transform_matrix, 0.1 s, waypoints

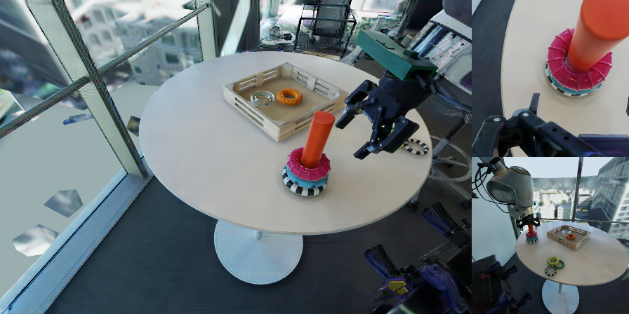R 458 133 132, 17 42 -89, 91 -41 -2, 88. Camera 267 492 453, 60 -32 -73, -48 -88 -2
matrix: 0.376 0.910 0.172 0.458 0.810 -0.413 0.417 0.133 0.450 -0.017 -0.893 0.132; gripper: 0.088

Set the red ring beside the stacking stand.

matrix: 0.369 0.911 0.185 0.470 0.812 -0.413 0.413 0.140 0.453 -0.002 -0.892 0.075
